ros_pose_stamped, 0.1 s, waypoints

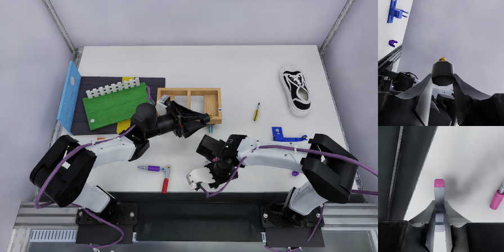R 121 -90 30, -10 17 -98, 91 41 -2, 12. L 259 -8 199, 43 -89 -15, 39 3 92, 29. Camera -181 12 955, 48 2 -88, 1 -100 -2
right_pose: {position: {x: 0.1207, y: -0.0896, z: 0.0296}, orientation: {x: -0.542, y: -0.835, z: -0.043, w: 0.087}}
right_gripper: {position: 0.0118}
left_pose: {position: {x: 0.2590, y: -0.0078, z: 0.1993}, orientation: {x: 0.696, y: 0.303, z: 0.028, w: 0.650}}
left_gripper: {position: 0.0294}

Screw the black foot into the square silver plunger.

right_pose: {position: {x: 0.1326, y: -0.1369, z: 0.0989}, orientation: {x: -0.714, y: -0.694, z: -0.056, w: 0.076}}
right_gripper: {position: 0.0000}
left_pose: {position: {x: 0.2583, y: -0.0082, z: 0.1993}, orientation: {x: 0.698, y: 0.303, z: 0.030, w: 0.648}}
left_gripper: {position: 0.0177}
